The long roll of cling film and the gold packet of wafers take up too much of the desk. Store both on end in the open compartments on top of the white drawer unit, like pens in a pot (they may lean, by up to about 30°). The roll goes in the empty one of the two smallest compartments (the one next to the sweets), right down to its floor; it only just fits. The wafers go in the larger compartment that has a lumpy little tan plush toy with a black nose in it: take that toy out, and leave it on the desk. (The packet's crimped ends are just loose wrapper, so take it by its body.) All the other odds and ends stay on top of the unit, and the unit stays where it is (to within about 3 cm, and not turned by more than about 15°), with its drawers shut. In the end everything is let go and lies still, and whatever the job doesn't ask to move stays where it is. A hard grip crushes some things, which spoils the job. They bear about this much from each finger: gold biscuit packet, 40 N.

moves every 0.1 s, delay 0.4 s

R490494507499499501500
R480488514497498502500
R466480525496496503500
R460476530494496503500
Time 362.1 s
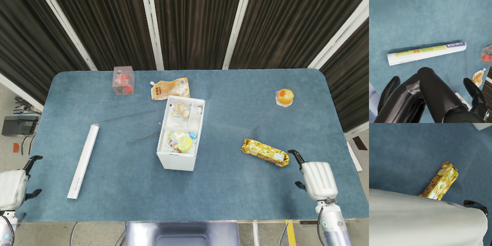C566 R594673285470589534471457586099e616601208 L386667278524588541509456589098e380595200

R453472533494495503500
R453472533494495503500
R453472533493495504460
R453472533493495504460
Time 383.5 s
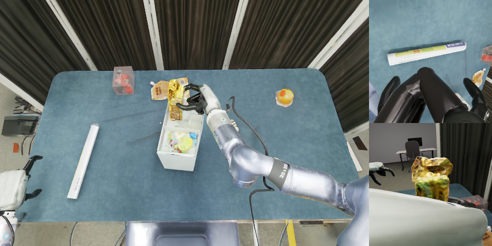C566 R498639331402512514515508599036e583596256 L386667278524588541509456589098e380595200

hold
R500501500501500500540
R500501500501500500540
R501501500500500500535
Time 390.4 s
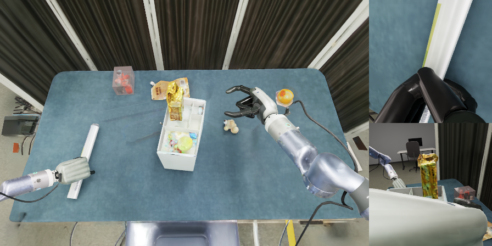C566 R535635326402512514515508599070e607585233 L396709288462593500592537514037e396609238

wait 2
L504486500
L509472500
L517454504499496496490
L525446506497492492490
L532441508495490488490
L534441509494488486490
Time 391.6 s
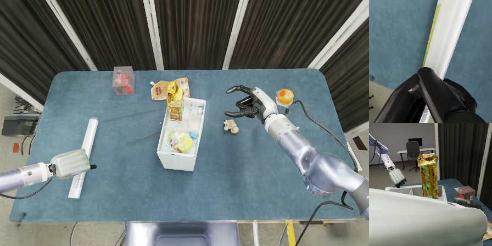C566 R535635326402512514515508599070e607585233 L409686288476596488594526522037e396582241

L536441506494488487490
L535442506494488487490
L534442506494488487490
L534442506494488486490
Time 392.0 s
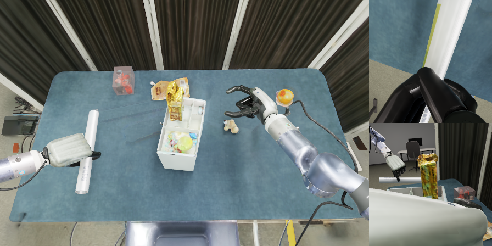C566 R535635326402512514515508599070e607585233 L424662289500597475592510537037e400565238

L535442506495488486490
L535442505495488487490
L536443505494488486490
L537444506494488486490
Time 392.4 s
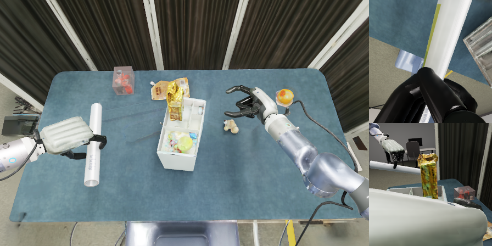C566 R535635326402512514515508599070e607585233 L439639291525591467585496553036e406551230

L536454506492488486490
L534461507492488486490
L532470506491488486490
L531474506490488486490
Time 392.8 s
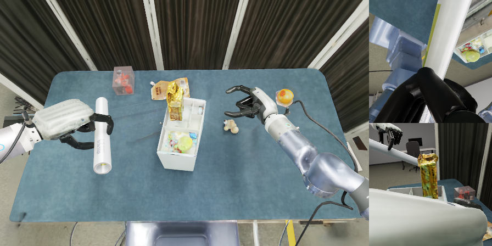C566 R535635326402512514515508599070e607585233 L453617293550579464571487569036e410541220

L530480506489488486490
L529482507490488486490
L529485506489488486490
L528486506488488485490
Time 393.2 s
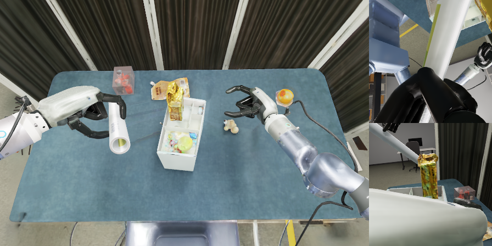C566 R535635326402512514515508599070e607585233 L467602295571561465554484583036e413537212

L528489506488488485490
L528491506488488485490
L529492505487487484490
L529491505486487483490
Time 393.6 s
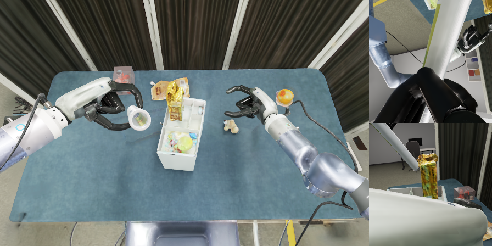C566 R535635326402512514515508599070e607585233 L478596298587540471535489593036e414536211

L529491506485486482490
L529491506485487483490
L529493510486487483490
L529496514488487484490
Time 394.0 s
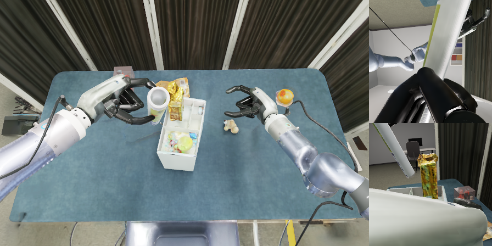C566 R535635326402512514515508599070e607585233 L489593300597518482518499598036e417535213

L523506527491490489490
L517513537495494493490
L508513530498497497490
L505510517499499499490
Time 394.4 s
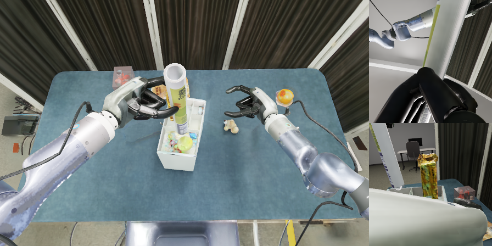C566 R535635326402512514515508599070e607585233 L500591304600493500502517599036e428532217

L503502509
L501500503
hold
hold
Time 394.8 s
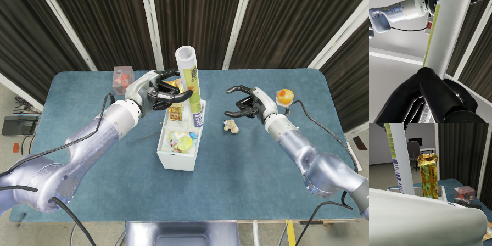C566 R535635326402512514515508599070e607585233 L505596315598484508496524597036e437534227

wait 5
L500501502
L499504502499500501490
L499506502
L499507502498501501490
L499507502
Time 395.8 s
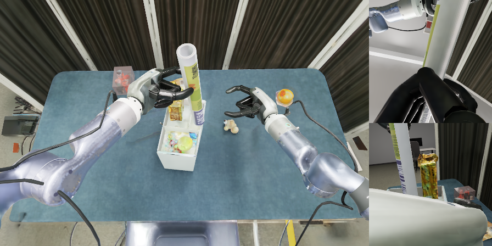C566 R535635326402512514515508599070e607585233 L506596316598484508496524597036e438535229

L500507501
L501507500
L501506500
L500505500
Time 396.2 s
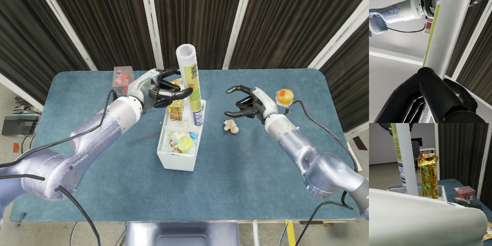C566 R535635326402512514515508599070e607585233 L505598317598485508496525597036e438535230

L500504499
L500504499
L501505500
L500505500
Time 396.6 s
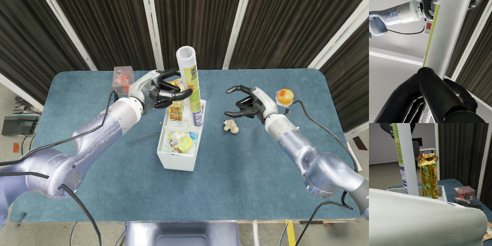C566 R535635326402512514515508599070e607585233 L505600317599485508496525597036e437536232

L500504499
L500504500
L501505500
L501505499
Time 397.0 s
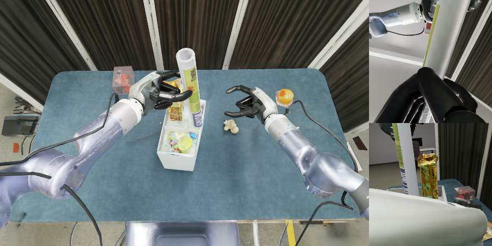C566 R535635326402512514515508599070e607585233 L505601317599485508496525597036e438537233

L501504499
L500504500
L500505500
L500506499
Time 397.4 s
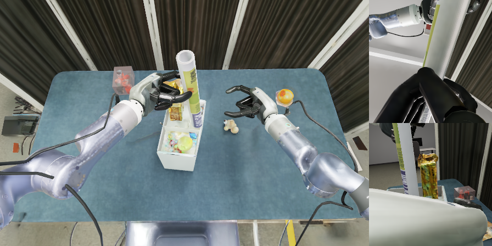C566 R535635326402512514515508599070e607585233 L505602318599485508496525597036e438537234

L500500500500500500490
hold
hold
hold
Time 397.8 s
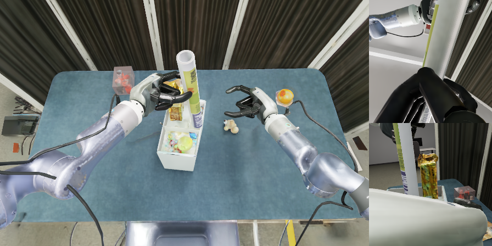C566 R535635326402512514515508599070e607585233 L505603318598484508496525597036e438538234

hold
L499500500
L498500501499500502490
L497500502
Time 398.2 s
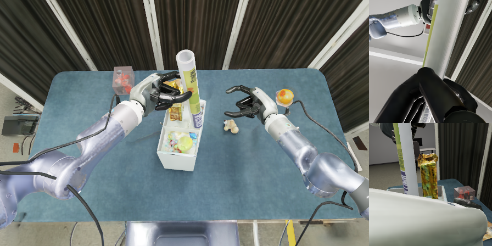C566 R535635326402512514515508599070e607585233 L505603318598484508496525597036e438538234

L496500501
L499501500500500502490
L504501500500500504490
L506501499501500504490
L507502499501500504490
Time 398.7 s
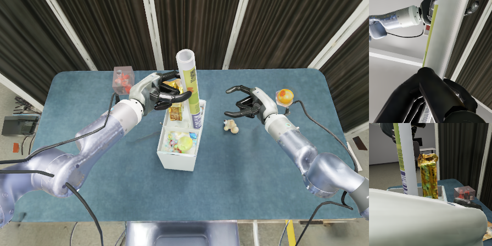C566 R535635326402512514515508599070e607585233 L505603318599486508496526597036e438537234

L506503499501500504490
L506502499500500504490
L505503500500500503490
L506504500501500503490
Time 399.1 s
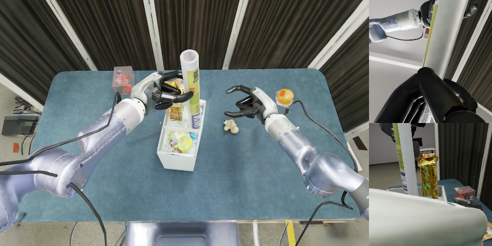C566 R535635326402512514515508599070e607585233 L506603318599490508495525597036e441536232

L506505499501500503490
L504505499
L502507500
L501506500
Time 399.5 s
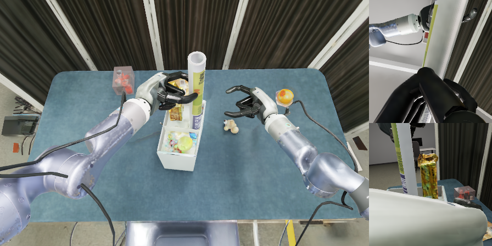C566 R535635326402512514515508599070e607585233 L509604317600495508494524597036e446535231

L500506500
L500507500
L500508500
L500508500
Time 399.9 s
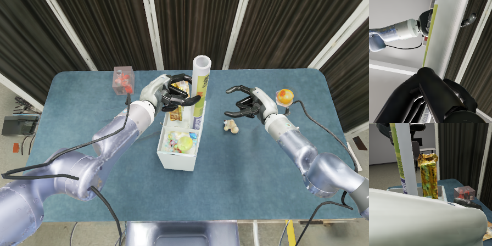C566 R535635326402512514515508599071e607585233 L510606317600497507494523597036e449536231

L500508500
L500508500
L500508500
L500508500
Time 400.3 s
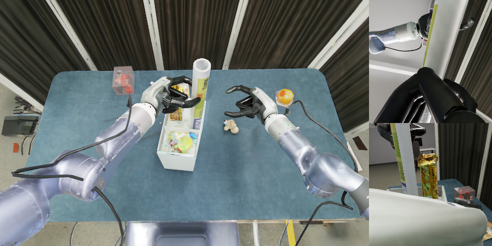C566 R535635326402512514515508599071e607585233 L510608317600497507493523597036e450537233

L500507500
L500506500
L500506500
L500506500
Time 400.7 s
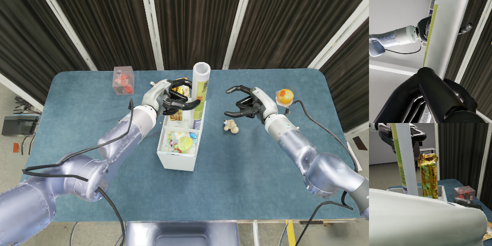C566 R535635326402512514515508599071e607585233 L510611317600497508493523597036e450538235

L500505499
L499504499
L499504498
L499504498
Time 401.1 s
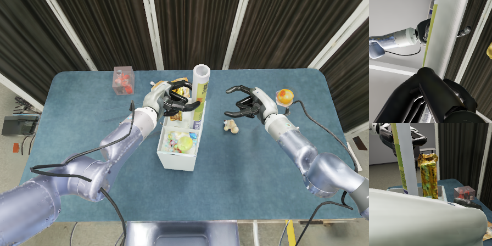C566 R535635326402512514515508599071e607585233 L511613317600497508493523597036e451539236

L499504499
L499504499
L500504499
L500504499
L499504498499500501532
L499504498499500501532
L499504498499500501522
L500498502501499500507
L500497502
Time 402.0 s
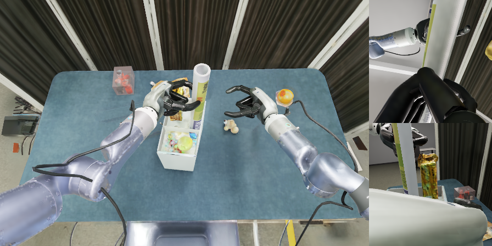C566 R535635326402512514515508599071e607585233 L511613318600496508493522597036e451539237

L500498501
hold
L488496500
L477494499
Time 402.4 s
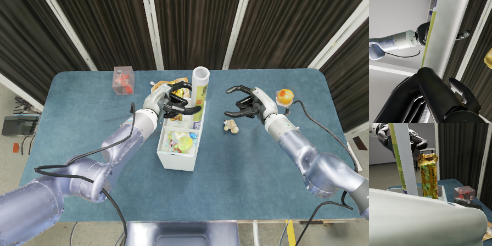C566 R535635326402512514515508599071e607585233 L510614317600497508493524597055e451539237

L467492499
L464492497
L461491497
L462491497
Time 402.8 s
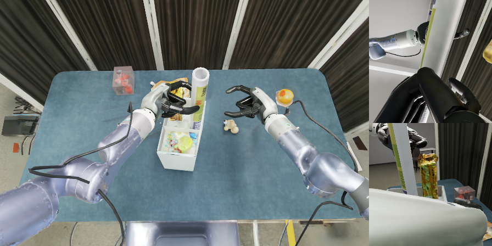C566 R535635326402512514515508599071e607585233 L508613317600497508493523597055e448539236

L465491497
L467492498
L477495498
L485497499
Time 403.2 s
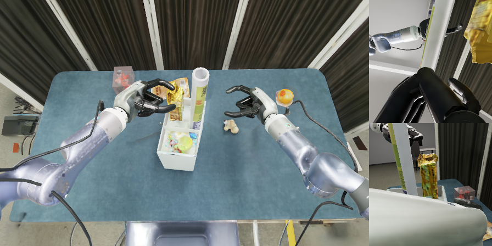C566 R535635326402512514515508599071e607585233 L493610316600497508493523597055e434537232

L495497499
L498499500
hold
hold
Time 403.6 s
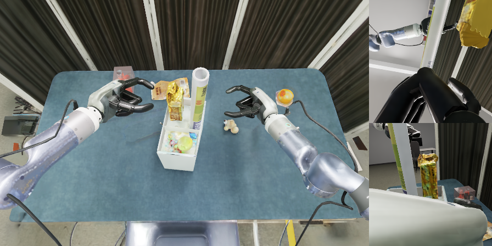C566 R535635326402512514515508599071e607585233 L481607315600497508492523597055e422538227

hold
hold
hold
hold
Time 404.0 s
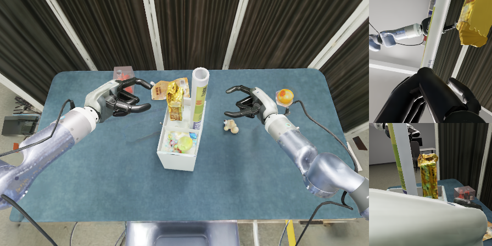C566 R535635326402512514515508599071e607585233 L480607315600498508492523597055e421538227

hold
hold
hold
hold
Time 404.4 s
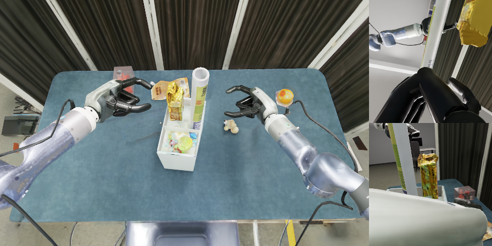C566 R535635326402512514515508599071e607585233 L480607315600497508493523597055e421538227

hold
hold
hold
hold
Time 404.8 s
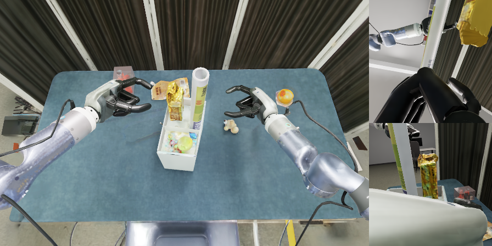C566 R535635326402512514515508599071e607585233 L480607315600497508493523597055e421538227

hold
hold
